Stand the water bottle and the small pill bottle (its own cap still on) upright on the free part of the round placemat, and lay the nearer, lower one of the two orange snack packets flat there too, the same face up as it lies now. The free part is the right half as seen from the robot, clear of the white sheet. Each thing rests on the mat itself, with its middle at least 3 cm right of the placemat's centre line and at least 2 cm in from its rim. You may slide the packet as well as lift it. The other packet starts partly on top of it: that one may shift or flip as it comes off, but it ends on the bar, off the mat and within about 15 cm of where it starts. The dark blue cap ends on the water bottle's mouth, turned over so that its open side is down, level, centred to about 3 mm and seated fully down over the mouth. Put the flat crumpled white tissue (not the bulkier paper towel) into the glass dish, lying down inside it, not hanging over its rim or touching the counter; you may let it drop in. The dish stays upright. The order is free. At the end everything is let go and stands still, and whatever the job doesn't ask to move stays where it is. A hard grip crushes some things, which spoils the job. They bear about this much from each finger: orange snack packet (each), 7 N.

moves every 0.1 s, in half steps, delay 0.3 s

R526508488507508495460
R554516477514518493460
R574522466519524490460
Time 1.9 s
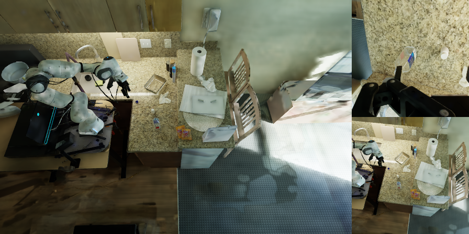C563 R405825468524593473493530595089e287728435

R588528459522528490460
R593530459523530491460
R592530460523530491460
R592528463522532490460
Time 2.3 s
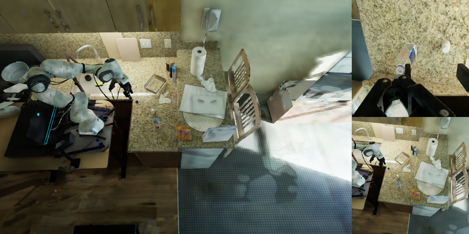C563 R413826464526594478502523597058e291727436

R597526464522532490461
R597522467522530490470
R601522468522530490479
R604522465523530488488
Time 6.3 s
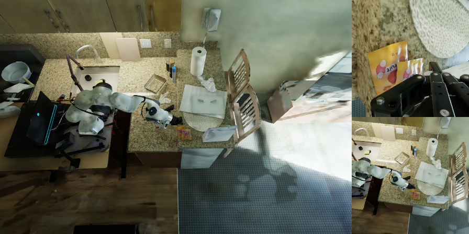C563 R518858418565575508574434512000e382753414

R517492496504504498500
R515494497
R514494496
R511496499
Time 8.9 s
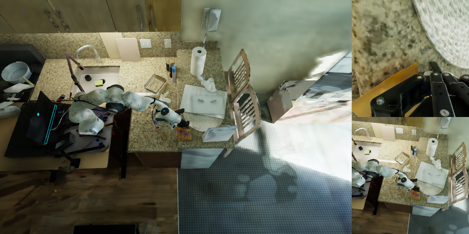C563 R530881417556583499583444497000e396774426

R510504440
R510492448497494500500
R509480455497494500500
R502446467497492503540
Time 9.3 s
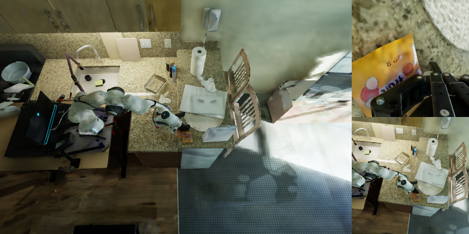C563 R531881408556583499583444496000e396775422

R494416474498490506540
R471422460498488506540
R453434441498488509540
R433458424498488509540
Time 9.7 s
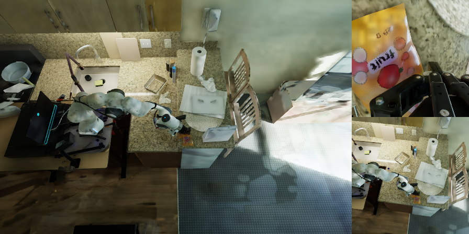C563 R532877402555583499583445497011e395774418

R436480440498490509540
R430494443496490507535
R431502451496490507526
R431504451496490507517
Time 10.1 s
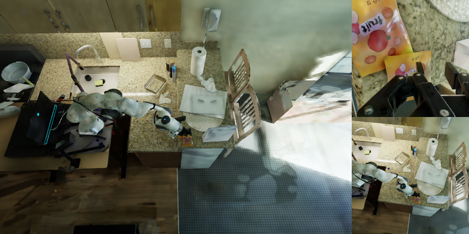C563 R529869392554584501584446499046e392769413

R442516466498492506508
R457524482499494504500
R467528498497494503500
R476528506499494502500
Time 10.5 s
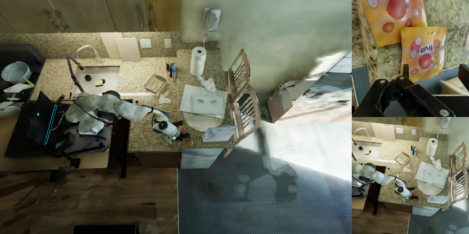C563 R523871384551586502586449501072e390767408

R485520505
R489518501
R490518497497496497500
R491518495495496496500
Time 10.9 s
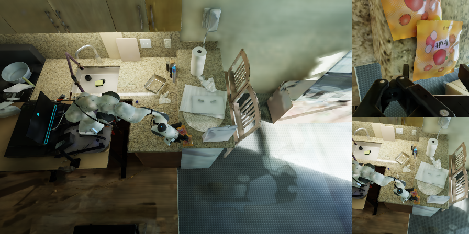C563 R520875384549587503587451502072e389767407

R494516495495496496500
R494514495495498496500
R495512493495498496500
R497510495495498496500
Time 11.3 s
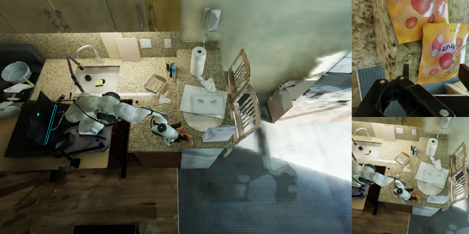C563 R520878385549587503587451502072e390768406

R497510495495496496500
R497506495495496496500
R497504495495496496500
R500502494495496496500
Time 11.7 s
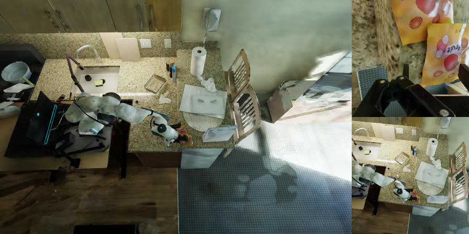C563 R519879385549587503587451502072e390769406

R500500494495496496500
R500500494495496496500
R498500496
R495502496
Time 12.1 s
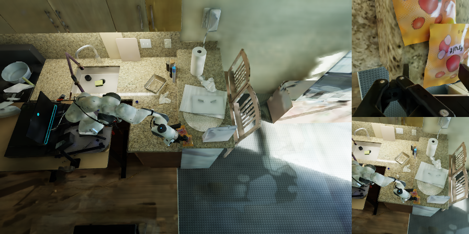C563 R519880385549587503587451502072e390769406

R494502498
R494502500
R494502500
R494502500
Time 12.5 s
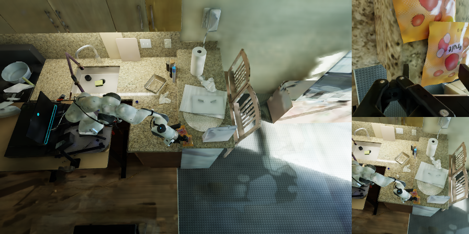C563 R520880384550586502586450504072e390769406

R494502500
R502500510
R510500522
R518500531
R526498541
R525498542502504501500
R523498538502506501500
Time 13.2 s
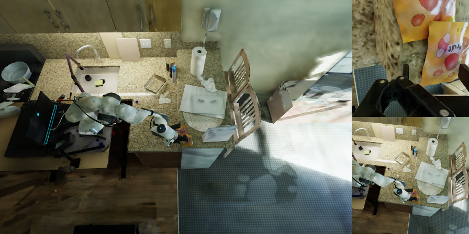C563 R520880385551586503586449505072e391770407

R514498530499512502500
R506498526499516502500
R499498528499518502500
R493498533499520502500
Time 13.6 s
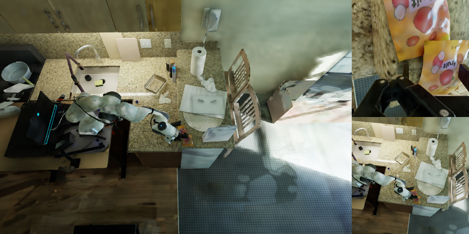C563 R521880391551586503586449505072e391770410

R486498535500520503500
R482500537500520503500
R479500537500520503500
R476500537500520503500
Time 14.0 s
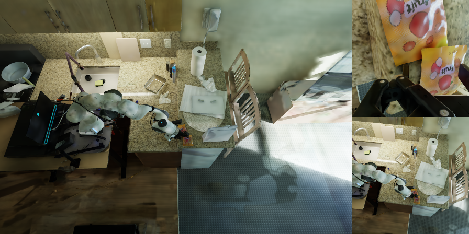C563 R522879394551586499586449499072e392769414

R475500539502522504500
R475500539502522504500
R473500540502520504500
R473498540503520503500
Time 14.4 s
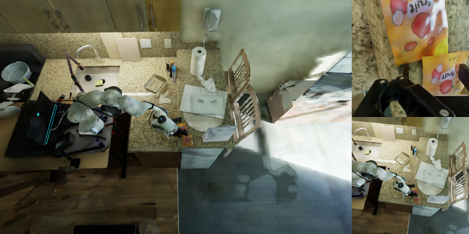C563 R520879398551586495585449492072e392767420

R482498540502518501500
R490496536502514501500
R500492531500510500500
R508488528500508500500
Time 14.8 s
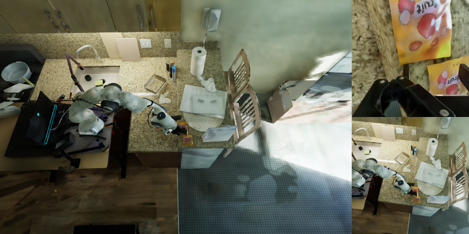C563 R517880402550586491585449485072e392766426

R513486525500506500500
R517484523501506498500
R519486521
R518486516
